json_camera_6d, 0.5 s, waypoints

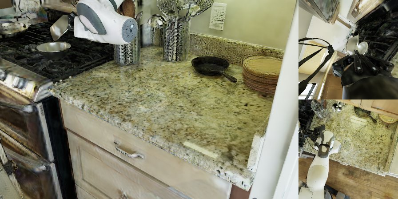R -292 -271 1042, -69 -21 69, 45 62 64, 4. Camera 473, 0 -87 -49
{"arm": {"position": [-0.292, -0.271, 1.042], "rotation": [0.568, -0.754, 0.331, 0.453, 0.622, 0.638], "gripper": 0.004}}

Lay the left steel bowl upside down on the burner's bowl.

{"arm": {"position": [-0.337, -0.276, 1.077], "rotation": [0.730, -0.423, 0.536, 0.180, 0.876, 0.447], "gripper": 0.000}}
